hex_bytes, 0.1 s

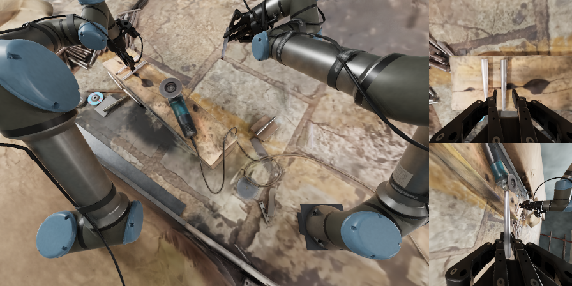R 52 529 628, -76 64 12, -63 -77 10, 17. L -413 693 636, 0 100 0, 74 0 -68, 38. Camera 873, 0 94 33, 100 0 0

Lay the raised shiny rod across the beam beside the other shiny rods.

800800800800800800FF58568447E87D38297E08FA
